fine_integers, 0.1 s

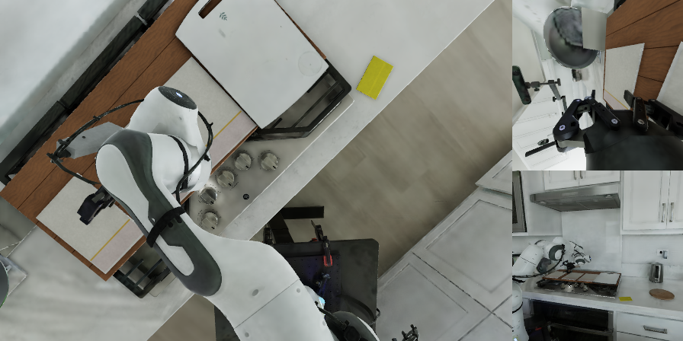R 449 489 125, -65 67 -36, 25 -26 -93, 66. Camera 620 157 759, -16 -4 -99, -5 -100 4
44855,48880,12515,-18356,-7391,5091,6648

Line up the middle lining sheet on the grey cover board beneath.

46486,47357,15401,-18277,-7760,4858,6642
